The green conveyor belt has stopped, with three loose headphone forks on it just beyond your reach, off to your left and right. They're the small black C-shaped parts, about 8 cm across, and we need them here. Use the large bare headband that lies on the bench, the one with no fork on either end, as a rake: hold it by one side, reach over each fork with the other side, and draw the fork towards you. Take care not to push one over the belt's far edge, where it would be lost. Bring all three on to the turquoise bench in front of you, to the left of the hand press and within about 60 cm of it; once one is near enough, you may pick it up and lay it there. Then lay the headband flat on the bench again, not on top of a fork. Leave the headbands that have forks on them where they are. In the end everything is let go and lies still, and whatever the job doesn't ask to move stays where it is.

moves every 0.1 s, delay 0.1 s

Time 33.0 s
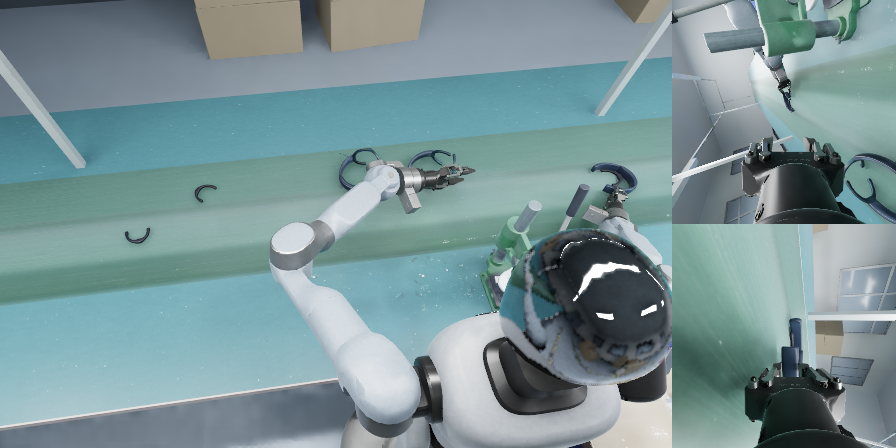C556 R748787473549531582514405527029e686717339 L600735448591528532466593515054e474696358

R485503485498499501490
R484503484
R482503483e513497478
R481504482499499501490e511498478
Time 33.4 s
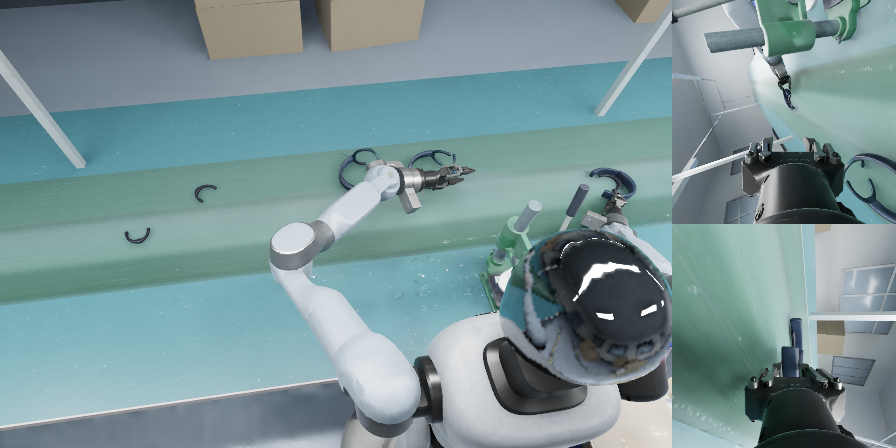C556 R744787467549532581514405528030e692714332 L600735448591528532466593515054e474696358

R481503481498499501490
R482503481
R481503481498499502490
R481503481
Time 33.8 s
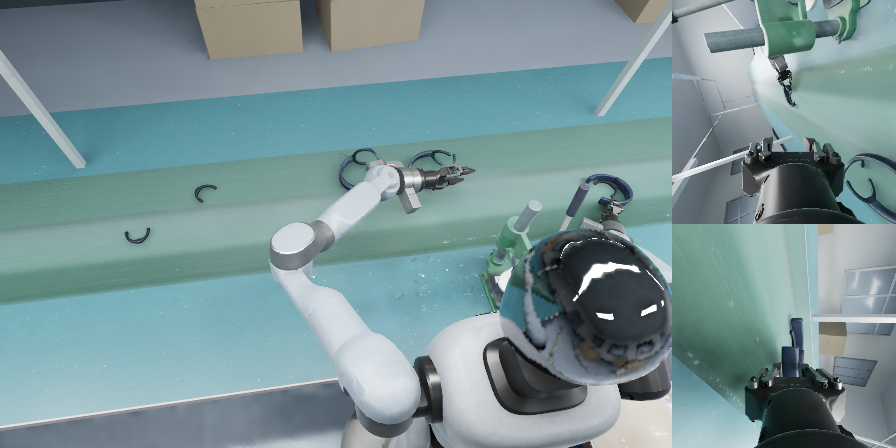C556 R739787460549533581514406530030e696712324 L600735448591528532466593515054e474696358

R481503481
R481504481498499501490
R482503480
R483503480
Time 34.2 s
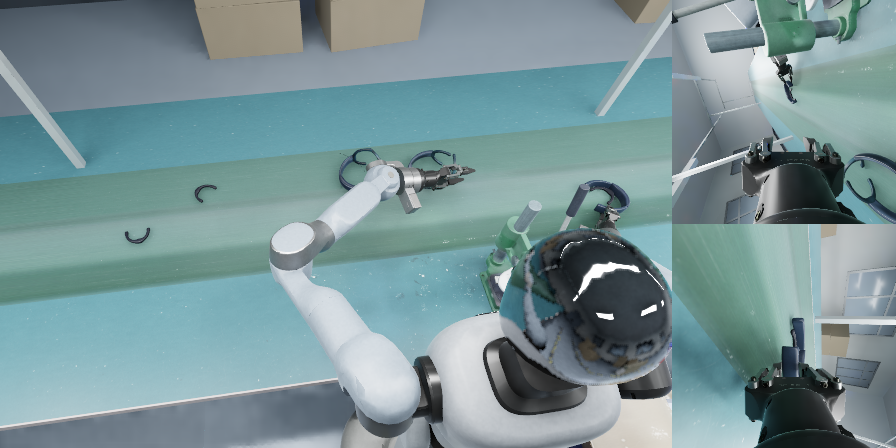C556 R732787451548535580515407532029e700707318 L600735448591528532466593515054e474696358

R482503480498500501490
R483503481
R490493493
R499483503
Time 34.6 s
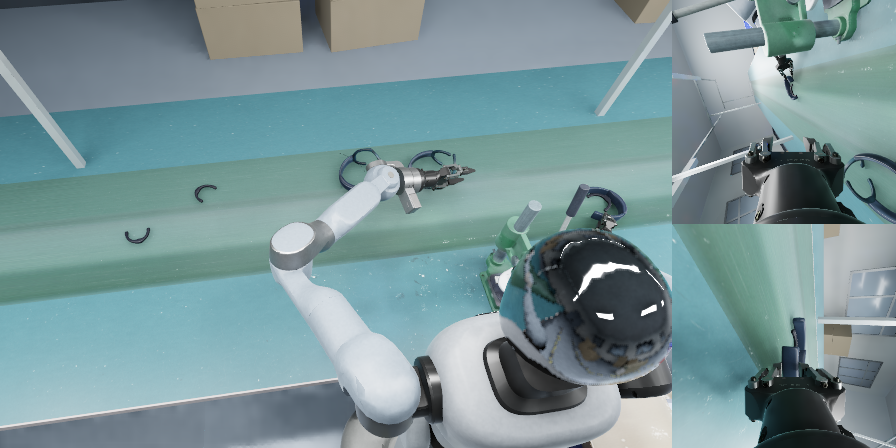C556 R727787445548537579515407534029e702703315 L600735448591528532466593515054e474696358

R502466507502499501490
R498455505505498500490
R484460507506493500490
R472471510505489501490
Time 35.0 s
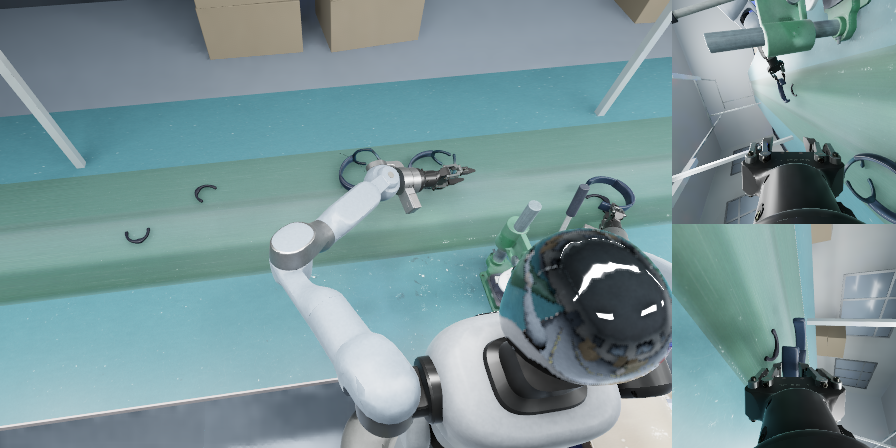C556 R727773447546533582514406530029e705696313 L600735448591528532466593515054e474696358

R468480511505486501490
R469481512505486501490
R469485510505486501490
R468484511505486501490
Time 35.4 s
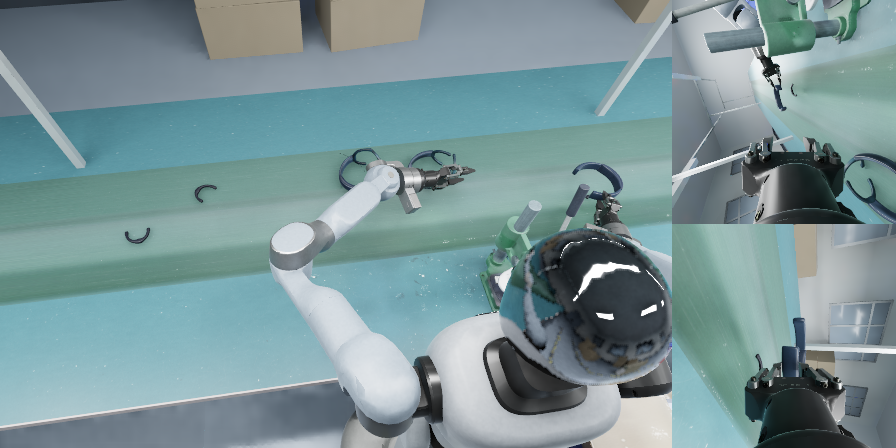C556 R715764452529527592510404525029e707690312 L600735448591528532466593515054e474696358

R469486509504486501490
R469485509505486501490e500502496
R469485507506486501490e500504496
R469489504505487501490
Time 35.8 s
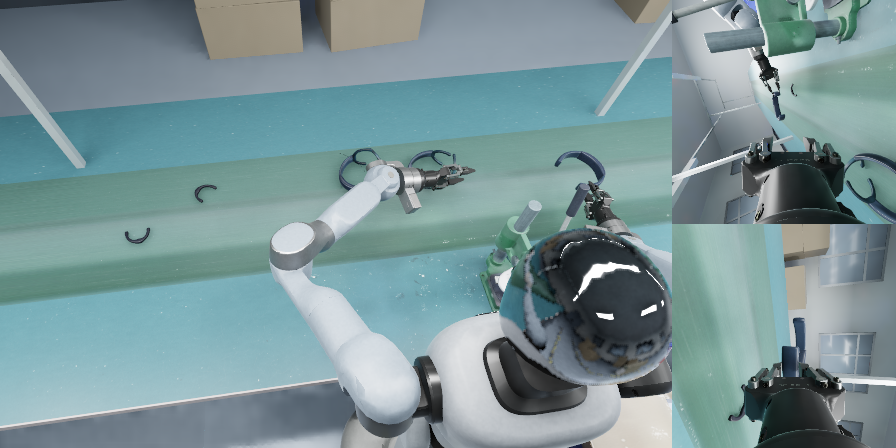C556 R701757456508520598506402520029e707689311 L600735448591528532466593515054e474696358

R468490501505487501490
R466489501505486501490
R466491498505486501490
R466491497505487501490
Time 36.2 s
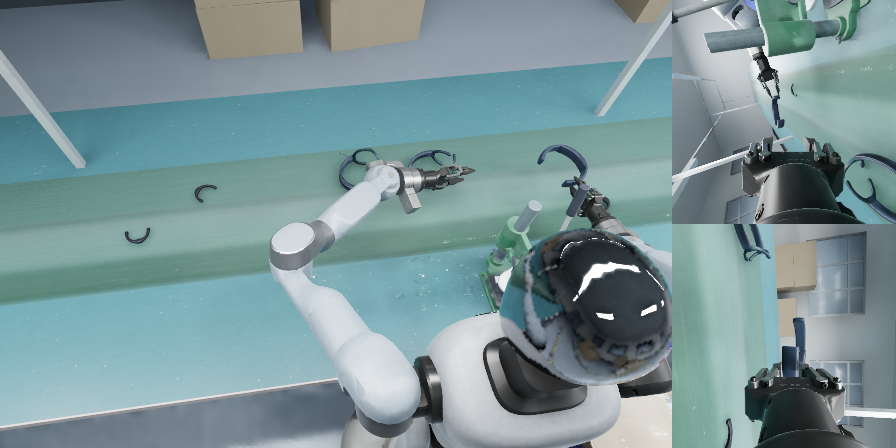C556 R687752457488513598503401513029e707689311 L600735448591528532466593515054e474696358

R466493496504487501490
R466493495505487501490
R467493494505487501490
R466494493504487501490
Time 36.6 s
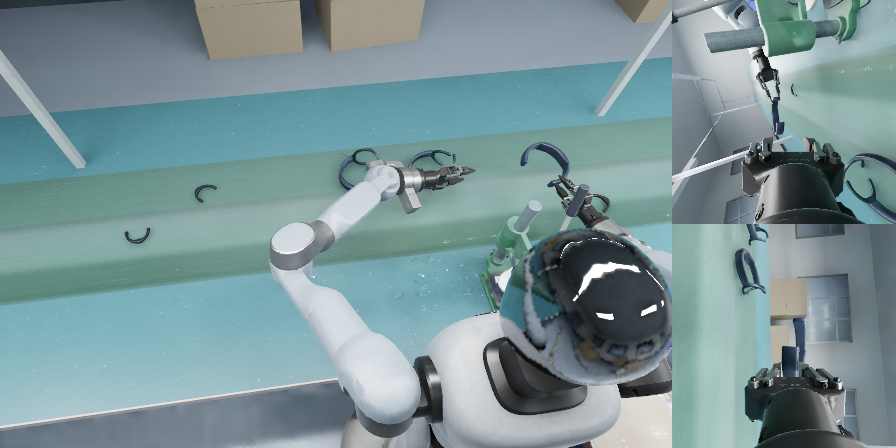C556 R672748455469506595502400507029e706691311 L600735448591528532466593515054e474696358

R467493493505487501490
R466494492505488501490e496516500
R467496491504488501490e496517500
R468494490504488501490
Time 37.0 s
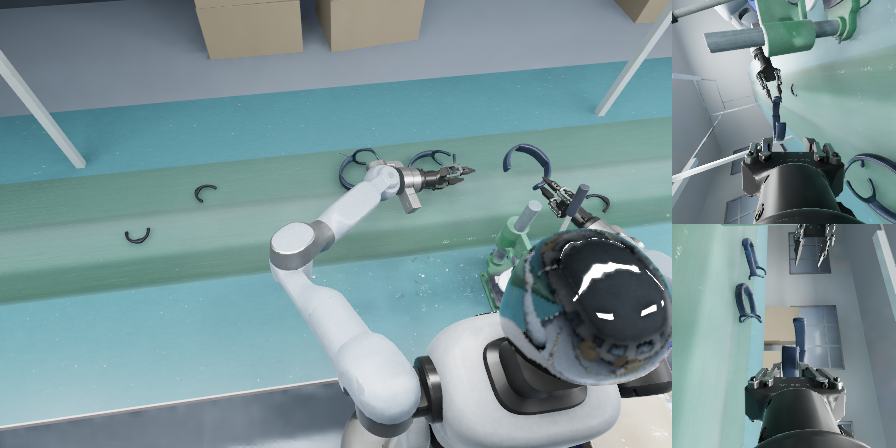C556 R657746452451499587502400500029e705696312 L600735448591528532466593515054e474696358

R483496495503493501490
R484496497503494501490
R481497495503493501490
R481497494502494501490
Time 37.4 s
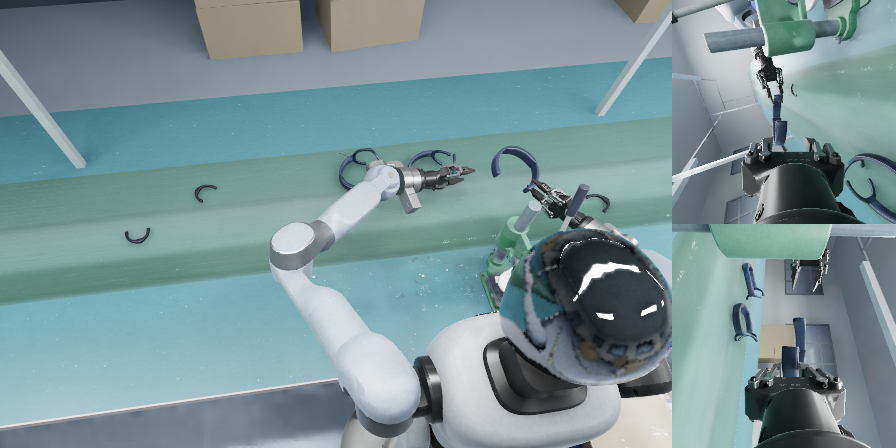C556 R648744449440495580503400496029e704700313 L600735448591528532466593515054e474696358

R488499496501496501490
R489498497501496501490
R490499497502496501490
R492499497502497501490
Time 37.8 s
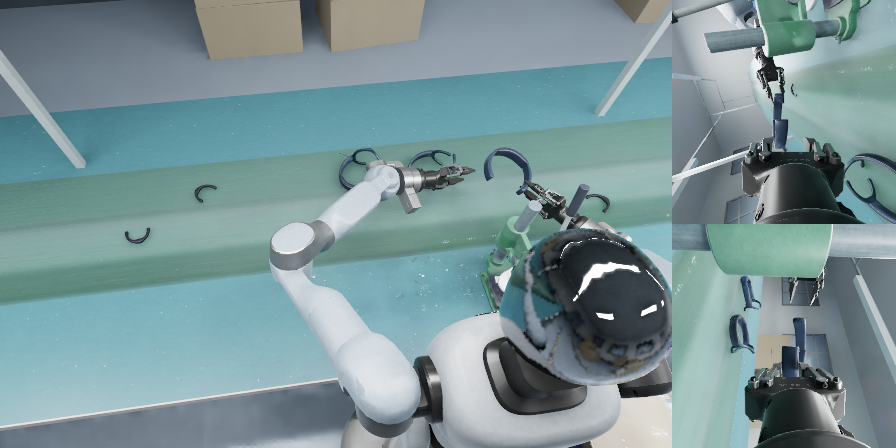C556 R642743447435493576504400494029e703702314 L600735448591528532466593515054e474696358

R493500498501498500490
R493500498500498500490
R493499498500498501490
R493500498500497501490
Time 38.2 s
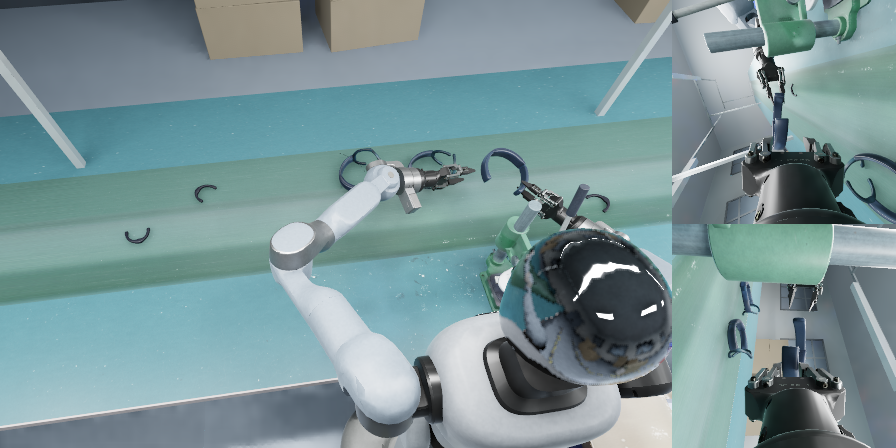C556 R640743446433492573504400492029e703703314 L600735448591528532466593515054e474696358

R493500498
R497499500
hold
hold
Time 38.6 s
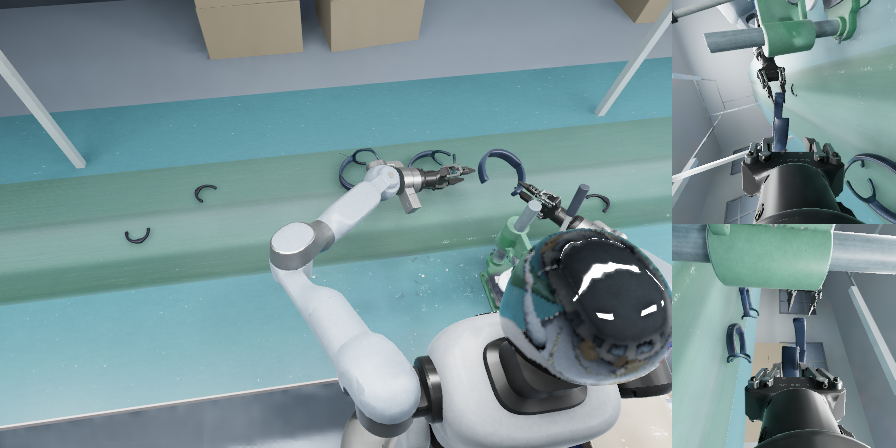C556 R638743446431491572505400492029e703703315 L600735448591528532466593515054e474695358

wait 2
L507498501500499503500
L515496503500497506500
L521494502500498505500
L519497501500500503500
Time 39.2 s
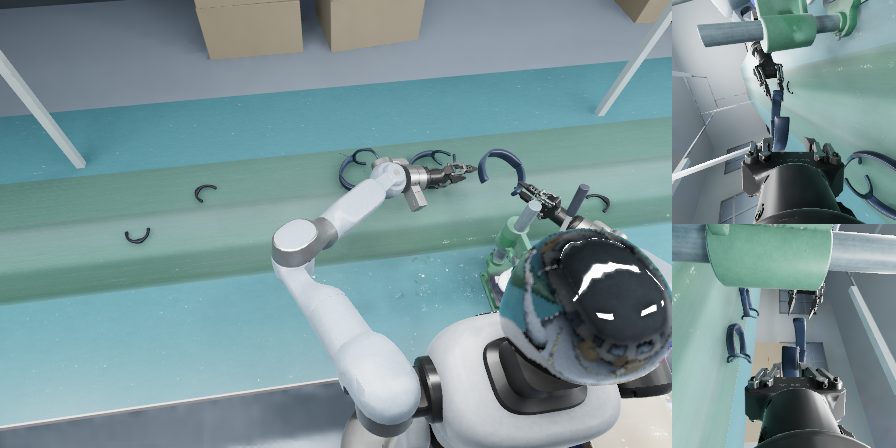C556 R638743446431491572505400492029e703704315 L603735450588532534461591514054e476694359

L513501504500499503500
L508501505
L507501503
L505503503
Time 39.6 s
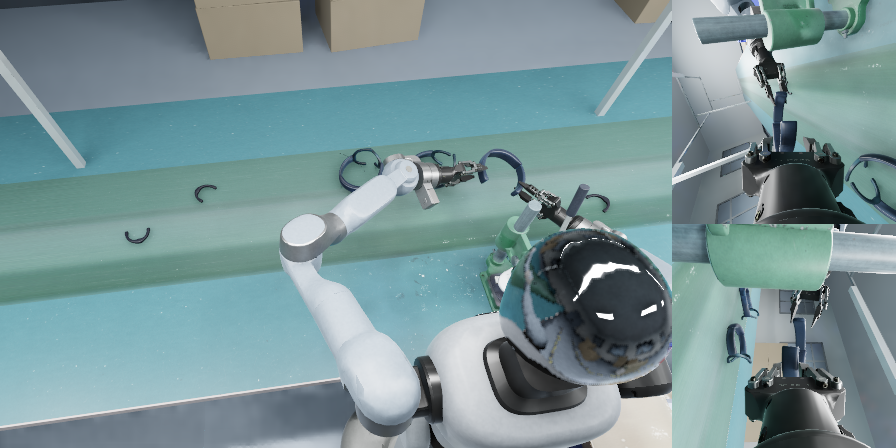C556 R638743446431491572505400492029e703704315 L609734450587535535458590514054e480693362

L505504503
L504504503
L504504503
L504504502
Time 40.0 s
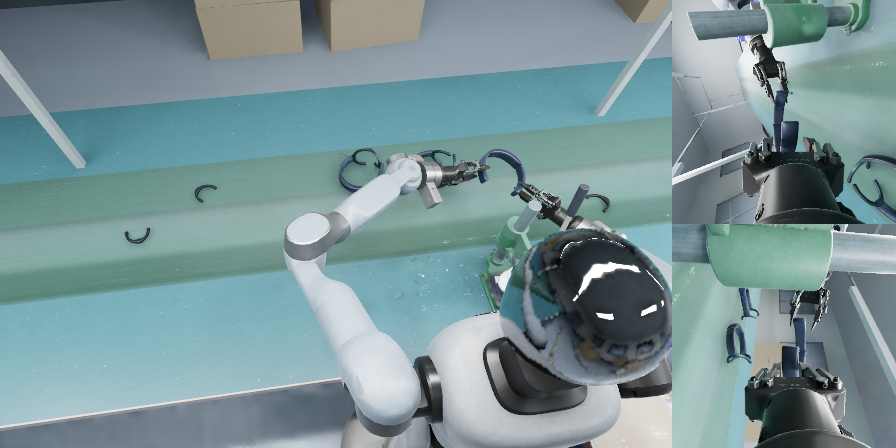C556 R638743446431491572505400492029e703704315 L611735451587535535458590514054e482693362

L504504501
L502503501
L500503501
L500502500
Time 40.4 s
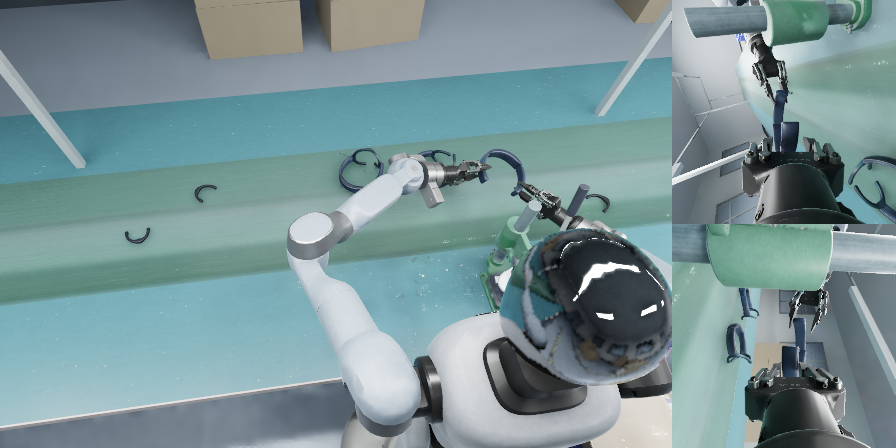C556 R638743446431491572505400492029e703704315 L612735452587535535458590514054e483693363

L500502500
L500502500
L500502500
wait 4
L500500499500500500460
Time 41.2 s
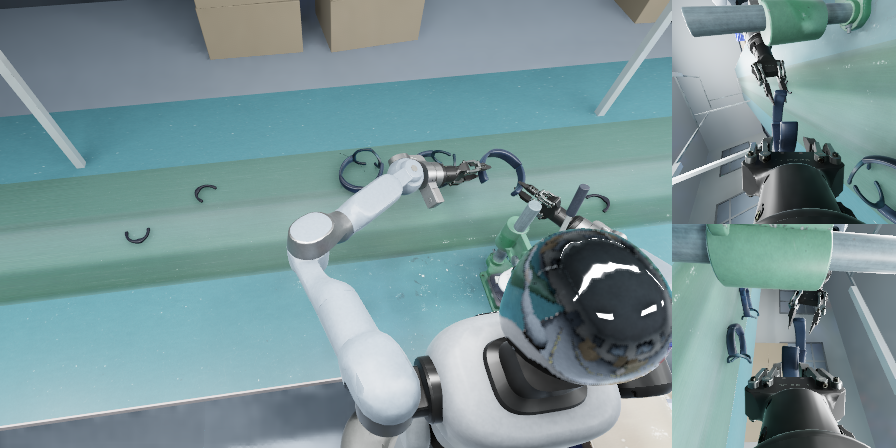C556 R638743446431491572505400492029e703704315 L612736452587535535458590514054e483693363

L500500499500500500460
L500500500500500500460
L500500500500500500471
L500500500500500500471
